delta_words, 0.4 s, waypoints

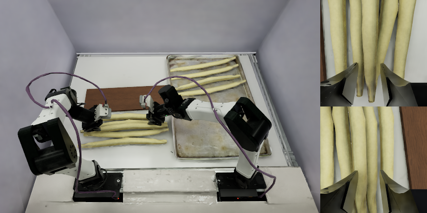R -49 789 383, -81 59 4, 3 -2 100, 37. L -277 779 347, 56 82 9, 17 -1 -99, 38. Camera 859, 1 87 50, 100 -1 0

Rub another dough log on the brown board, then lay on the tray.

R left 5 up 12 near 16 tipnear 1 ccw 2 tipleft 2 open 1 L right 0 close 1
